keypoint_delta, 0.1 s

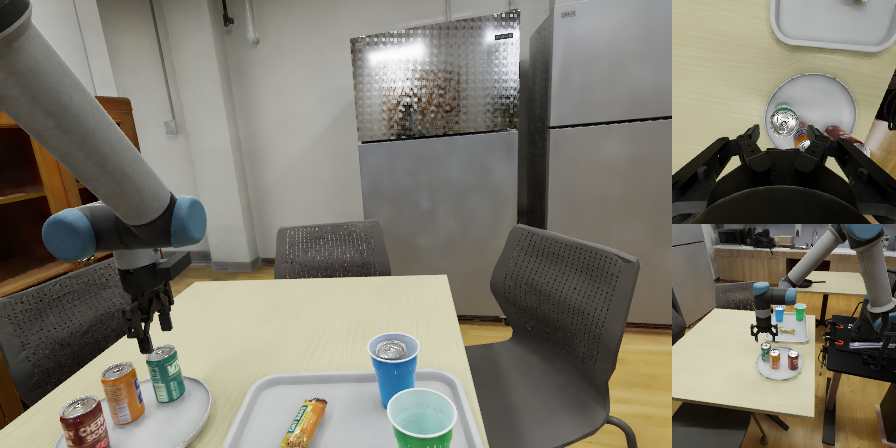R -391 361 691, 0 100 0, -3 0 -100, 75. Camera 503, -2 24 97, 99 10 0

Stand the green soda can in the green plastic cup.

R499525500500501505499500496
